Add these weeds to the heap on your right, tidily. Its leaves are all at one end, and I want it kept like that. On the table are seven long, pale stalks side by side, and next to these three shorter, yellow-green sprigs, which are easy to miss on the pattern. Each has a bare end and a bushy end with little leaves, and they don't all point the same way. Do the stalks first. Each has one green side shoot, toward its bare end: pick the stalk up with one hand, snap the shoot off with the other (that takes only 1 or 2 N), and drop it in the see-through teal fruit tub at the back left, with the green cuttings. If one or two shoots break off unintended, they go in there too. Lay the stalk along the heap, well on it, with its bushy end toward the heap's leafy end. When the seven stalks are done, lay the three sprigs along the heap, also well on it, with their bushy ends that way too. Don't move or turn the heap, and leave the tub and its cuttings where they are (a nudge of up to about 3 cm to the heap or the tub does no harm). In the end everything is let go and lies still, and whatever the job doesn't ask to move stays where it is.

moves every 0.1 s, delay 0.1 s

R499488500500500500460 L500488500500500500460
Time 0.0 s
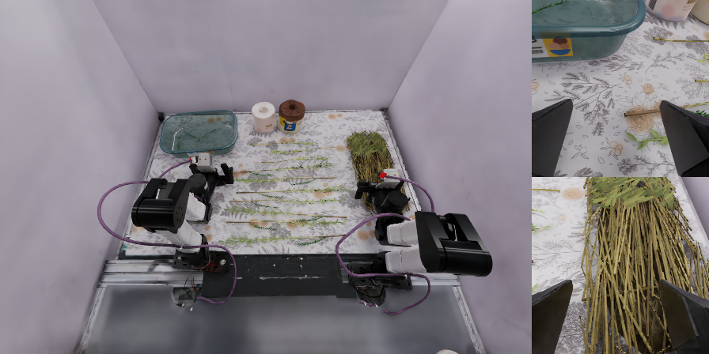C559 R598695363507519598599490495091 L448694383514515598598482488092

R499477500500500500460 L500476500500500500460
R482463502499497499460 L500453501497501502460
R465456505497495497473 L500435503495502504469
R439475505489488494477 L499428503483505509474
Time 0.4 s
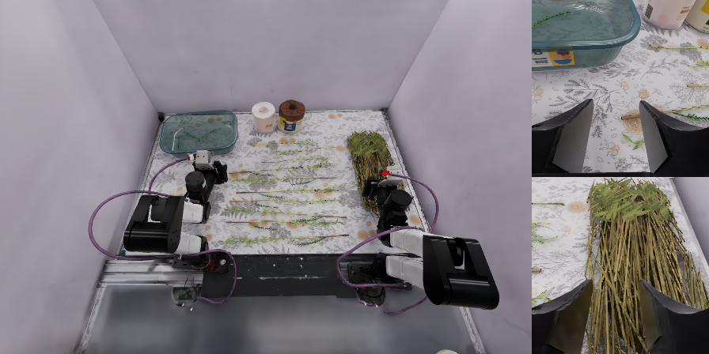C559 R597688363507516598599490495050 L448689382514514598598482488049

R427498501482485491488 L498438497470508514486
R423515499477482486500 L488463491459509517500
R424518500477480482500 L478476486454510518500
R423513499478476480500 L467487482459509516500
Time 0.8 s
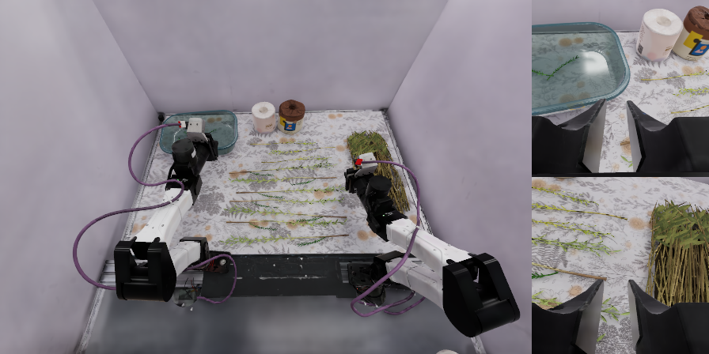C559 R569680366483526595597485521027 L447657388516521597599492486023

R422505498480473480500 L462498480465509513500
R420504489480469479500 L469515478472509509500
R418506479479466478500 L481524479478509505500
R421509463478463478500 L495518484486509501500
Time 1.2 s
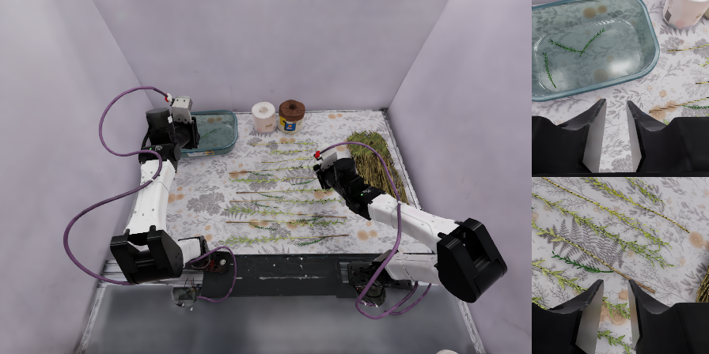C559 R542680366464547580583476551027 L434652386512549586599501485023

R425510451477462477500 L501504491494507500500
R436511436476462478500 L503495496499505499500
R444510426476462478500 L503491500501504499500
R456510416477463478500 L503489501502503499500
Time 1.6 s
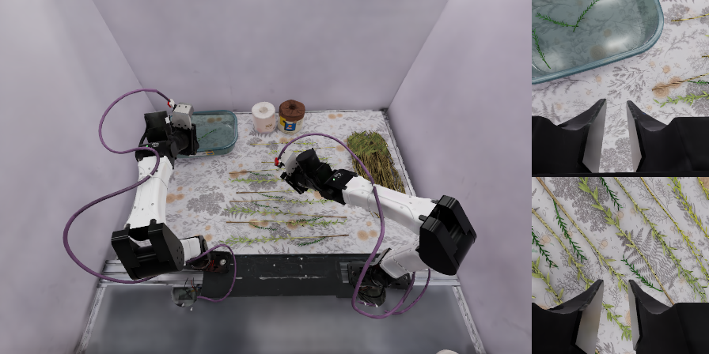C559 R517681355450569552553476582027 L432657383515558580598501481023

R463509410478464479500 L502489502502503499500
R470511409480468480500 L501490502502502499500
R473513412482471482500 L501495501
R481524427485477485500
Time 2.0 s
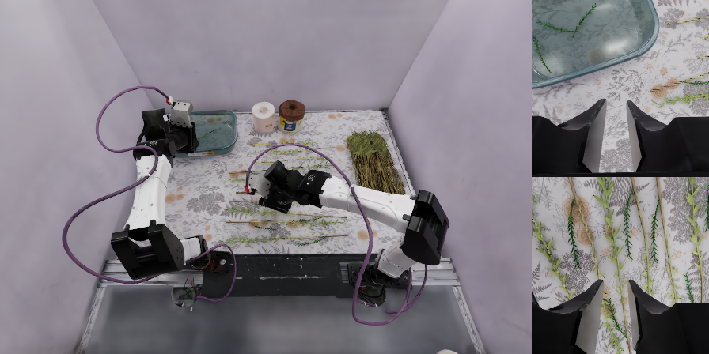C559 R501683330450585520517487598027 L433654383517556581598501479023

R486534441487481487500 L501502500
R494540463491488491500
R497541479494493495500
R499533489497496498500
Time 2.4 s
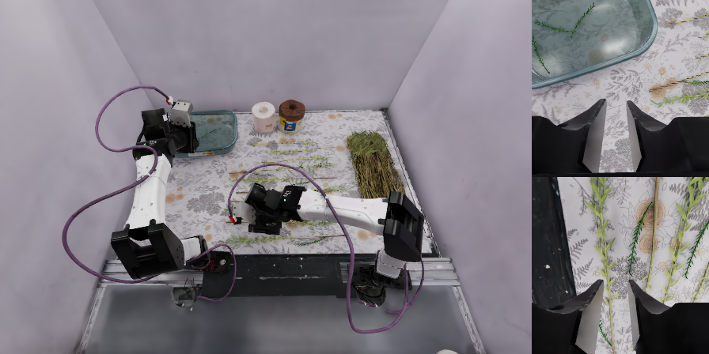C559 R496693314460592501499498600027 L433655383518557580598500478023

R498527494499497500500
R494515496500497502500
R494507496500497502500
R495503496500497502500
